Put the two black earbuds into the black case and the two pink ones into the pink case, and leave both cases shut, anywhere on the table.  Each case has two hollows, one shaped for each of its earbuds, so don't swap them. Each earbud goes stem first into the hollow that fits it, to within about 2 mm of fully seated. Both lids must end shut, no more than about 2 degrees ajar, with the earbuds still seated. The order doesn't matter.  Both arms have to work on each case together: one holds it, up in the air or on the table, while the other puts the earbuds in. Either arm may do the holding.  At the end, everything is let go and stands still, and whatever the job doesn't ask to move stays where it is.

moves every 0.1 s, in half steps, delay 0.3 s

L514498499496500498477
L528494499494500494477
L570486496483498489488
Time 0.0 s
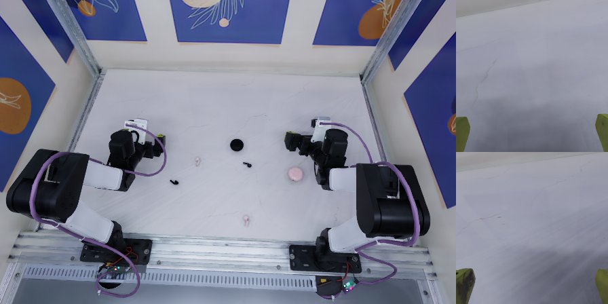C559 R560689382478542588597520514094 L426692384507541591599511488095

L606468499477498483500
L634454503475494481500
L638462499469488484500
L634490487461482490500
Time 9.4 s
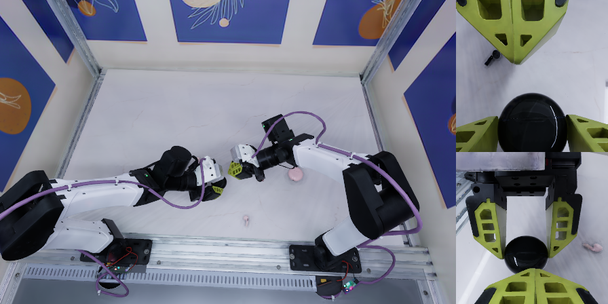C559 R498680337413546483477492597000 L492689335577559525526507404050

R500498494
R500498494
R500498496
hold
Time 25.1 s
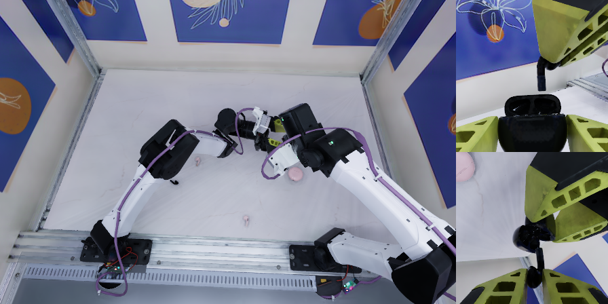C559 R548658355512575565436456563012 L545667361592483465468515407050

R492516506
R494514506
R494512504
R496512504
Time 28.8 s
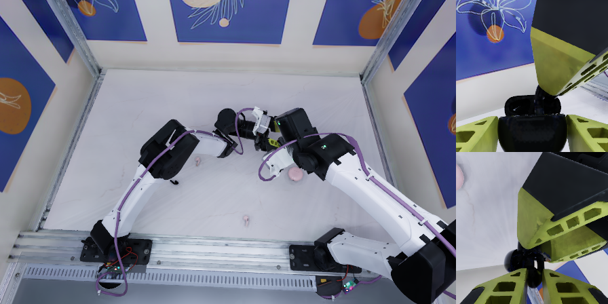C559 R545663357508574567435453560012 L545667361592483465468515407050

R496512506
R496512504
R498510504
R498510504
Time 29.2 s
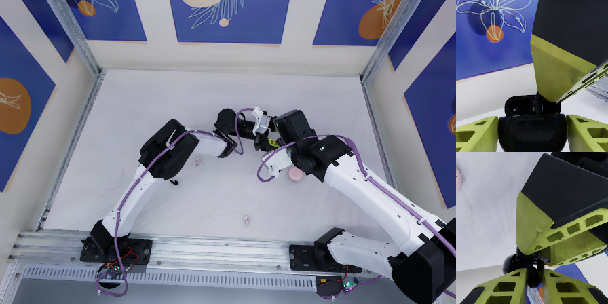C559 R545664358509573568435453559012 L545667361592483465468515407050

R498510504
R498510504
R498510504
R498510502
R498508502
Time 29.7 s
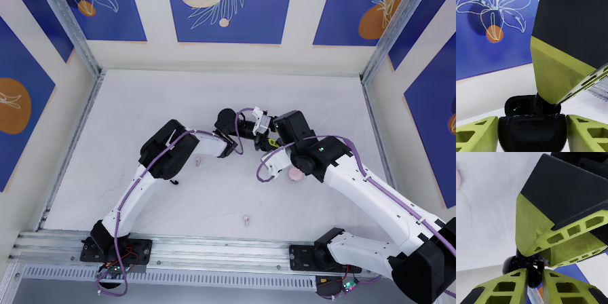C559 R545664358509572568435452559012 L545667361592483465468515407050

R498506502 L500494500
R498504500 L500494500
L500494500
L500492498
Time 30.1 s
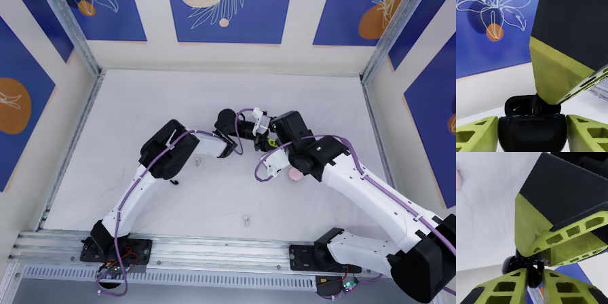C559 R545665358510573568435453560012 L545668361592483465468515407050

L500492498
R500502500498498500514 L500494498
R500502500498498500505 L500492498
L500494498
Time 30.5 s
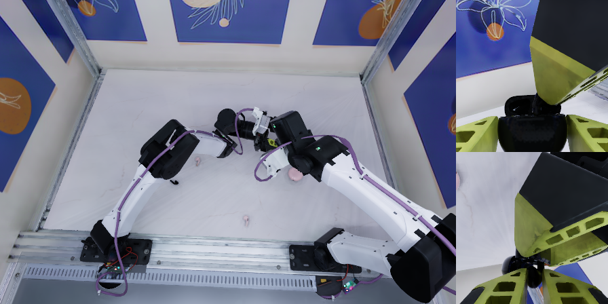C559 R544665358511572568436453560012 L545668361592483466468515406050

R504500494498500498495 L500492500
R502498496 L500494498
R502498496 L500494498
R502496496 L500494500
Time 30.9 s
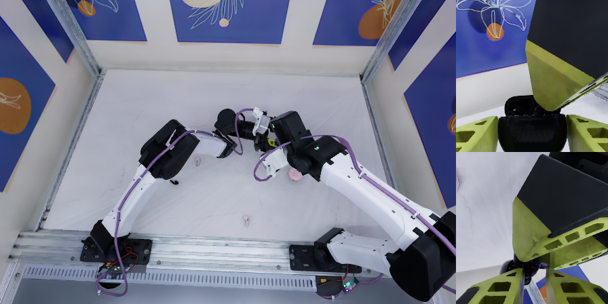C559 R544665359511572568436453560018 L545668361592483466468515406050

R504494496 L500494500
R506490496 L500494500
R511474489 L500494500
R519460485500500502500 L500494500
R501452476501504514500 L491492511500498498500
R481446473505508528500 L481490523500494500500
R429468474509520552500 L466488544498488500500
R382494472510526572500 L453484559498486502500
R352518474505534588500 L438476579498480500500
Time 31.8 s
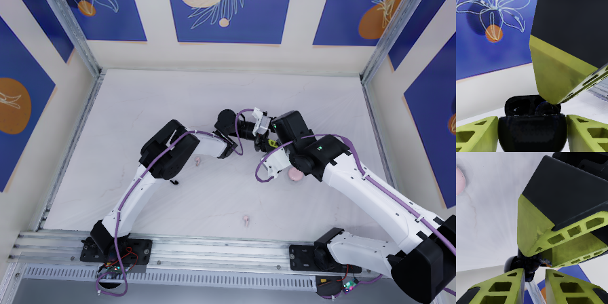C559 R544664357509574567436453561017 L545667360592483465468516407050

R343536484499542598500 L430466588500478500500
R339552490491546601500 L430464584500480500500
R331550493489546605500 L434464576500480500500
R326544495484546609500 L436470573498482500500
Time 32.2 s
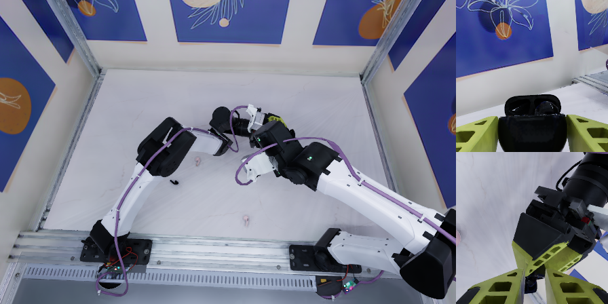C559 R527664351493573568457436564017 L540668367594483470473515405050

R324540497480544611500 L436474573496482502500
R322540497474542610500 L434476576496482502500
R322542495470540608500 L434474576496482502500
R325540493465536602500 L438472573494482502500
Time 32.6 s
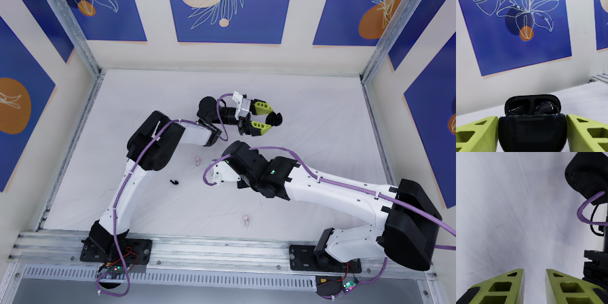C559 R503678346475573564497434575017 L531664378596482479483517403050

R331536493461532596500 L442470571494482502500
R346522496462526588500 L447470565494484502500
R352504502466524584500 L451468563494486502500
R364484505474520575500 L459468556494488502500
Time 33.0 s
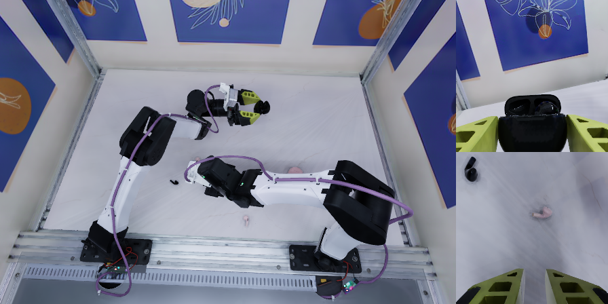C559 R480693343458570557534454582017 L523662388598482488491518402050

R376478504477516567500 L463466552496488502500
R402474505483510553500 L470470542496490502500
R424472506488508543500 L476470533496492500500
R444466509496506532500 L481470527498494500500
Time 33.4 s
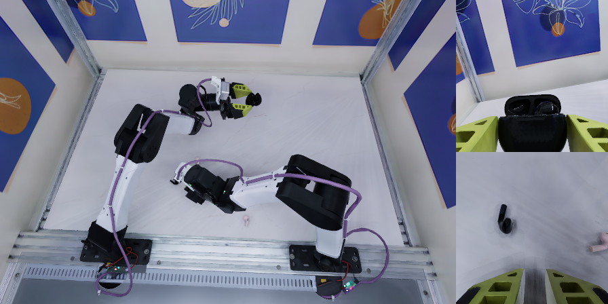C559 R464703341445567550553482583017 L517661395598482494497517401050

R454464508499504524500 L483470525
R460464508501502520500 L485472523
R464468508503500518500 L485474523
R468472508503500516500 L485474523
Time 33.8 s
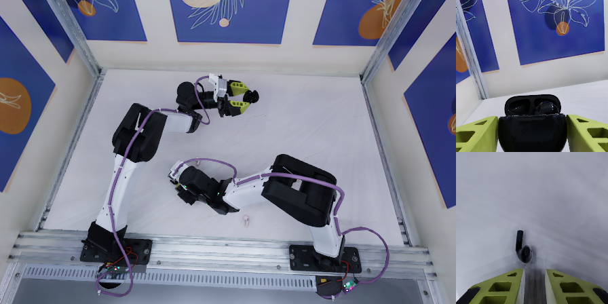C559 R457704341439563548559495581017 L515661397598483496499516401050

R470472508503500516500 L483474523
R474474507503500512500 L485476519
R482482505502500508500 L491482512
R490492503 L498492504
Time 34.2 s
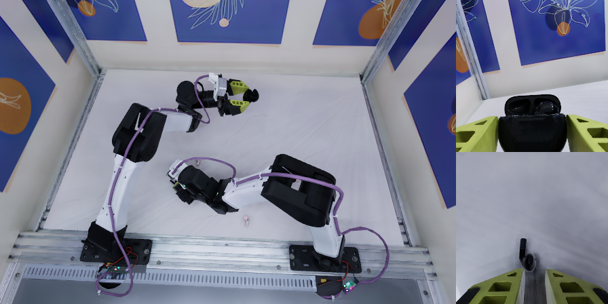C559 R456703341437561548559497581017 L515660398598483497499516401050

hold
R502504498 L504506498
L504504498
L502504498
